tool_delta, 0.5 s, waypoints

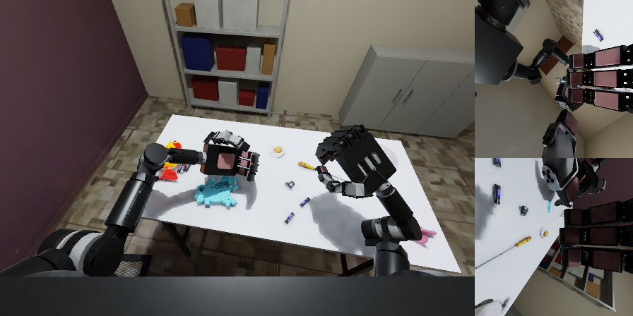R 261 511 415, -98 17 10, 5 -27 96, 9, tips -21 93 159, -33 106 136, -39 119 107, -36 138 82. L 52 520 444, 75 -50 43, -66 -62 42, 29, tips -21 -99 156, -34 -127 145, -41 -146 121, -39 -165 95. Base. Camera 738, 0 77 64, 100 0 0

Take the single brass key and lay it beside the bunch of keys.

R558504626531482448499t500500500i500500500m500500500r500500500 L500500500500500500499t499500500i500501500r500500500 B500500500
